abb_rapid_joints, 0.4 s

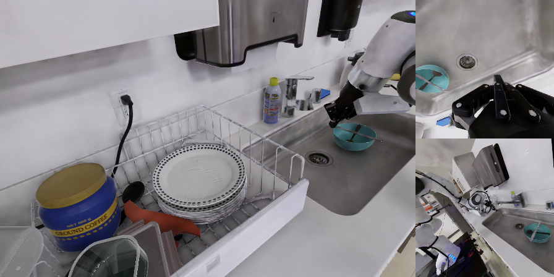R joints -34 15 24 -133 -35 167 49, 599 -83 119, 36 -8 -93, 49 87 11, 1. Camera 294 617 519, 70 -47 -54, -60 -80 -9
MoveAbsJ [-34.4,15.5,23.5,-133.0,-35.1,167.4,49.3], vmax, fine, tool0;
g_MoveTo 1.3;

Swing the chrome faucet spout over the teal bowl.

MoveAbsJ [-14.9,15.4,9.2,-128.4,-59.8,169.0,86.9], vmax, fine, tool0;
g_MoveTo 1.1;
